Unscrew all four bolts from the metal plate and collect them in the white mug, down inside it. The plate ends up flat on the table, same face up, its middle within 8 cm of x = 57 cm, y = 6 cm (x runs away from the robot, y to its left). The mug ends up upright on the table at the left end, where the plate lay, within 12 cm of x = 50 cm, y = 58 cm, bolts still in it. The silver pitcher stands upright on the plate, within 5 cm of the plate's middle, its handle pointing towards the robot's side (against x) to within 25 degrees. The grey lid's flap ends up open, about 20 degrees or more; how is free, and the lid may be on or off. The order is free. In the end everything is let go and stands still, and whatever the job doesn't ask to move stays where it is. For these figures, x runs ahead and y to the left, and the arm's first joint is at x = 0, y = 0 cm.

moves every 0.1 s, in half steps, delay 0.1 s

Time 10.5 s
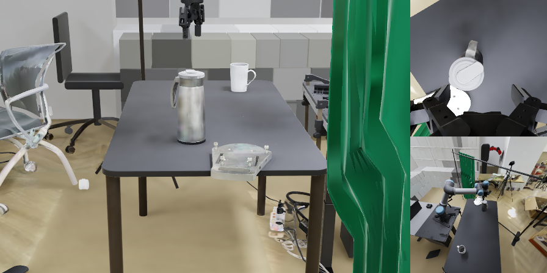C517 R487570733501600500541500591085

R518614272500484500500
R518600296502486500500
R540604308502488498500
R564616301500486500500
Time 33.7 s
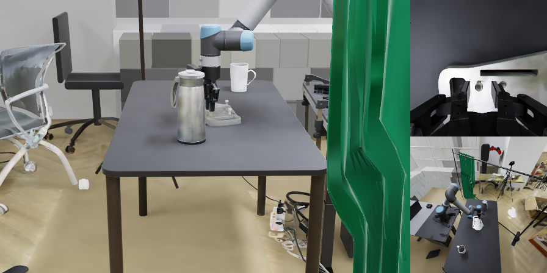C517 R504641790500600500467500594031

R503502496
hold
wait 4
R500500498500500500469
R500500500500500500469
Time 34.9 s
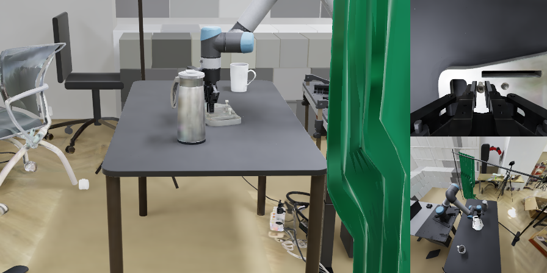C517 R504642790500600500467500594012

R500500500500500500488
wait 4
R500498500500482500490
R500498500500466500490
R500496500500424500490
R500496500500394500490
R500494500500370500490
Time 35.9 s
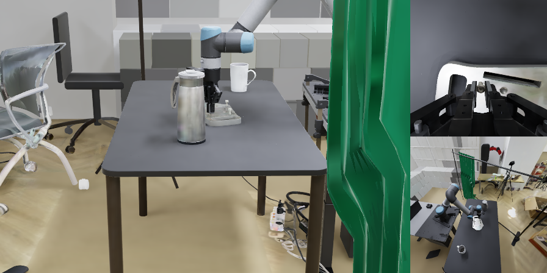C517 R504642790501600500441500580012

R500494500500370500490
R500494502500370502490
R500492502500370502490
R498492502500370502490
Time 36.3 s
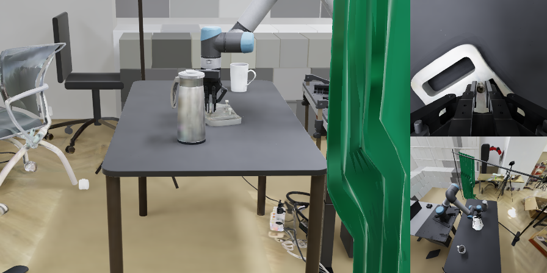C517 R504642790500600500401500511012

R498492502500372500490
R498492502500372500490
R500492502500372500490
R498488502500402500490
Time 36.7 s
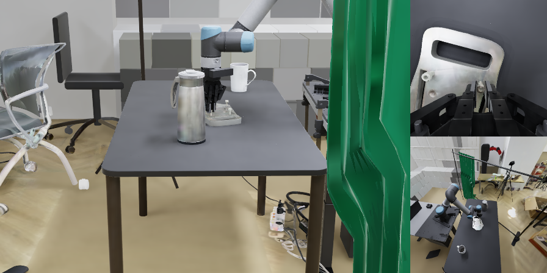C517 R504642790501600500424500435012

R498482502500432502490
R503448521500488502490
R508418540502520502490
R515404571502546500490
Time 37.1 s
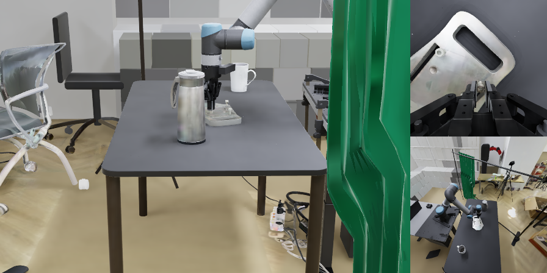C517 R505640790501600499454500411012

R519416588502546500490
R523422601500546502490
R523422599500546502490
R525420599500546502490
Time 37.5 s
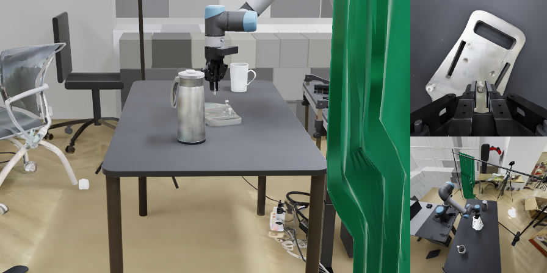C517 R509623806501600500428500431012

R523422599500546500490
R514448565500530500490
R506474529500514500490
R499492504
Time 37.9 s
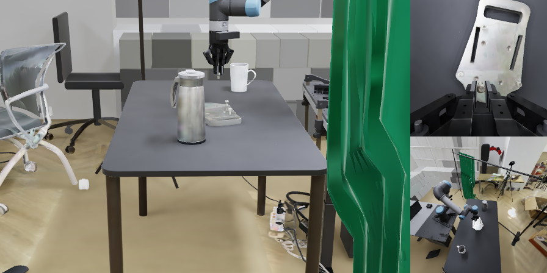C517 R512612820501600500414501449012

R499494504
R500494502
R500494502
R500494502
hold
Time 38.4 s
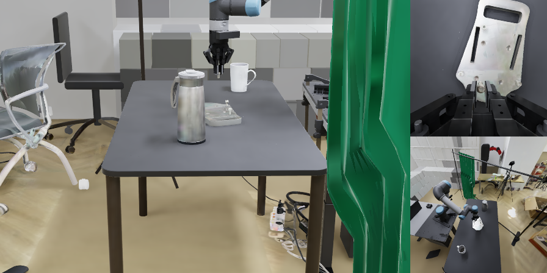C517 R512612820501600500414500450012

hold
R497500518500506500490
R492500562500524500490
R490500626500550500490
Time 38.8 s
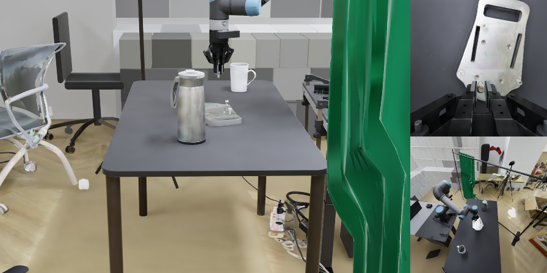C517 R512611821501600500413500450012

R495500687500576500490
R512502735500594500490
R535504765500606500490
R561504779500612500490
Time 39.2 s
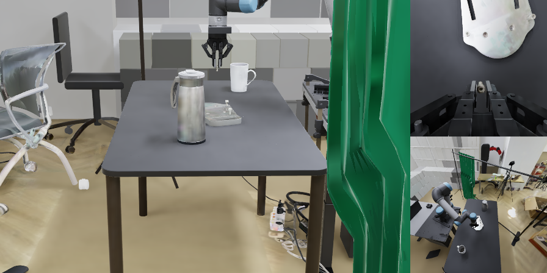C517 R512610850500600500401500489012

R586506775500610500490
R604506751498604500490
R610506712498590498490
R596506661498572498490
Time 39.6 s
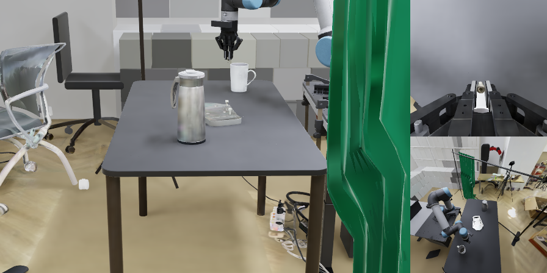C517 R528610904499600500421499561012

R565506599500544498490
R530508543500520500490
R507506509
R500506500
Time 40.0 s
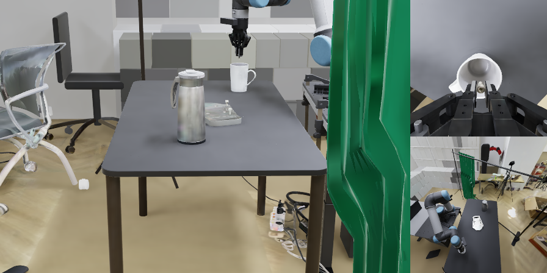C517 R539610922500600500440500580012

R500506500
R500506500
R500504500
hold
hold
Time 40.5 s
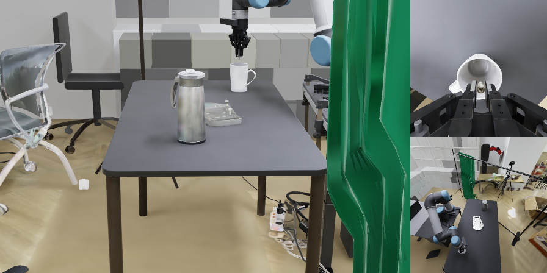C517 R539611922500600500440500580012

hold
R500536502
R500600500
R503626496
R503584494
R503526496
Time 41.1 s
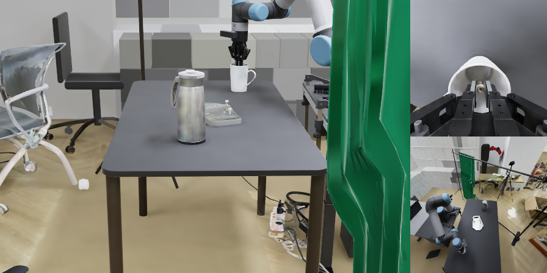C517 R539626922500600500440500580012

hold
hold
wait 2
R500498500500500500514
R500498500500500500508
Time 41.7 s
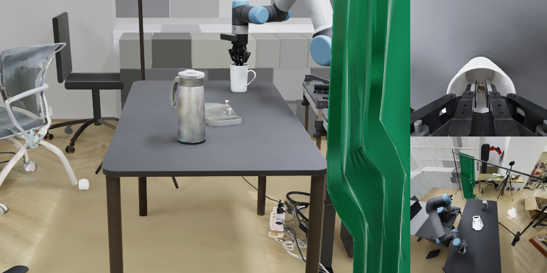C517 R539628921500600500440500580012

R500498500500500500508
hold
hold
hold
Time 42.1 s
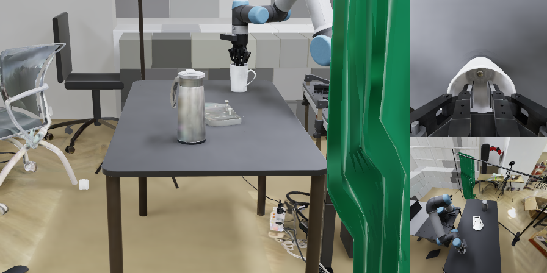C517 R539628921500600500440500580020

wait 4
R500454500500516500500
R500410500500534500500
R494386471500546500511
R491400442500546500511
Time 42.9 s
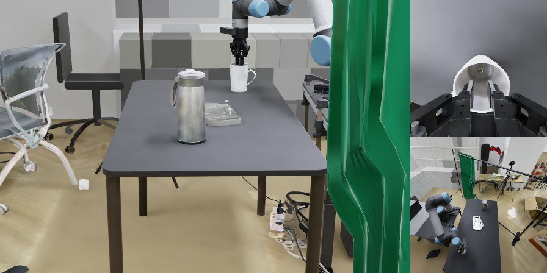C517 R539618921500600500450500587020

R492442448500528500510
R496476477500512500500
hold
hold
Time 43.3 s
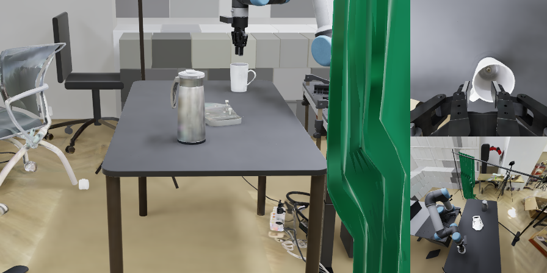C517 R538608914500600500465500594031

hold
R490506484
R464518444
R431534384
R407548321
R401560270
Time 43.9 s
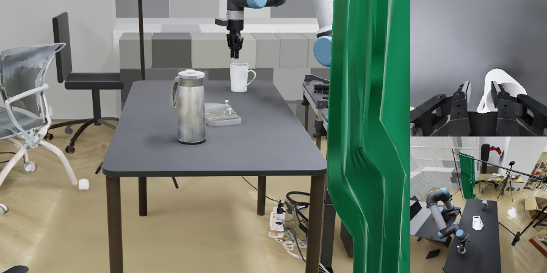C517 R533610905500600500465500594031

R413568229
R435572204
R470548305
R490546304
